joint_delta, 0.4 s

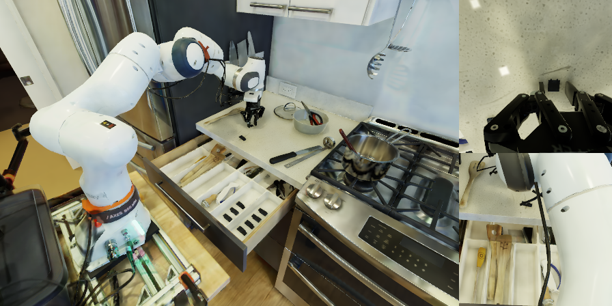R joints 21 63 -19 -65 22 126 107, 757 114 12, 1 2 -100, 95 -32 0, 38. Camera -77 -525 638, 56 55 -62, 69 -72 -1

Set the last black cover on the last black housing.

R501507501516487487520499
